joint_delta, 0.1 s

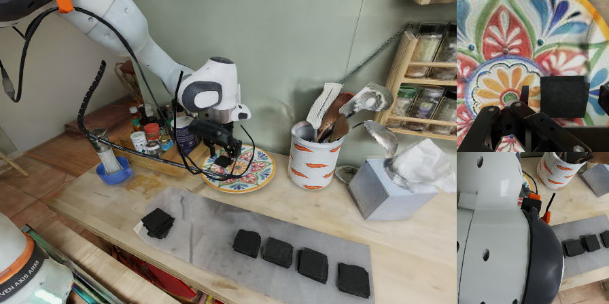R joints -7 26 -11 -116 15 139 -27, 560 -169 34, -3 9 -100, 7 99 9, 76. Camera 34 -536 524, 68 44 -58, 49 -87 -7

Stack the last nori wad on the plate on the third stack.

R490523514514525520481500
